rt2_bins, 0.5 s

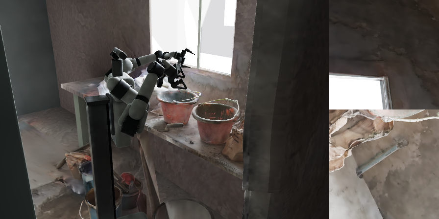R 280 -242 442, 77 6 -63, 28 86 43, 89. L 570 222 451, 68 -68 -28, -38 1 -93, 89. Camera -366 -1569 827, 35 87 -34, 93 -38 0

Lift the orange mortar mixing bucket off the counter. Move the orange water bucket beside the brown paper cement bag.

0 128 128 128 128 128 128 2 139 111 79 138 145 136 2
